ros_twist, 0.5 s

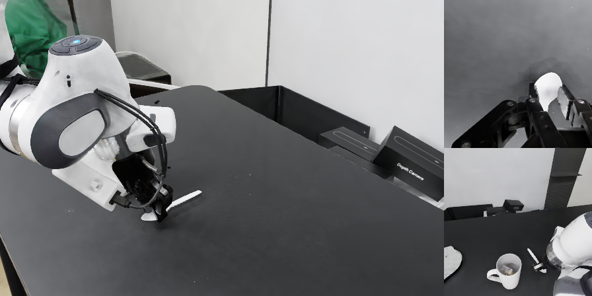R 493 284 25, 31 6 -95, -19 98 1, 28. Camera 168 -336 521, 54 70 -47, 79 -61 0

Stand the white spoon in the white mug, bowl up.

twist: {linear: {x: 0.002, y: 0.010, z: 0.125}, angular: {x: 0.32, y: 0.45, z: -0.27}}
gripper: {position: 0.000}
